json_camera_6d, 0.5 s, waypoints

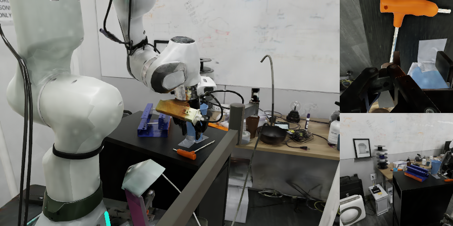R 75 75 945, 11 81 57, -83 -24 50, 50. Camera 455, 0 -94 -34
{"arm": {"position": [0.075, 0.075, 0.945], "rotation": [-0.546, 0.534, -0.646, -0.830, -0.239, 0.504], "gripper": 0.050}}

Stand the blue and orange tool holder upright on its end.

{"arm": {"position": [-0.067, -0.031, 1.042], "rotation": [-0.199, 0.709, -0.676, -0.979, -0.119, 0.163], "gripper": 0.050}}
